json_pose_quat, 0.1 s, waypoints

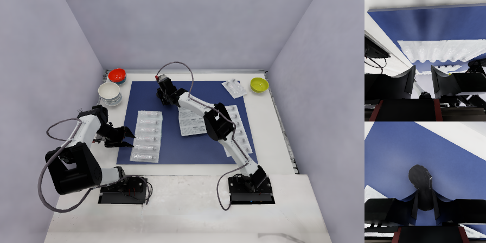R 496 121 35, 65 35 -67, 49 -87 1, 36. L 191 272 90, -1 -30 -95, 100 -2 -1, 44. Camera -113 14 851, 48 0 -88, 0 -100 0
{"right": {"position": [0.496, 0.121, 0.035], "rotation": [0.097, -0.884, -0.233, -0.392], "gripper": 0.036}, "left": {"position": [0.191, 0.272, 0.090], "rotation": [0.105, 0.706, 0.692, -0.111], "gripper": 0.044}}

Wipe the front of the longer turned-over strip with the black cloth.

{"right": {"position": [0.492, 0.121, 0.031], "rotation": [0.103, -0.888, -0.239, -0.380], "gripper": 0.029}, "left": {"position": [0.190, 0.273, 0.090], "rotation": [0.109, 0.707, 0.690, -0.109]}}
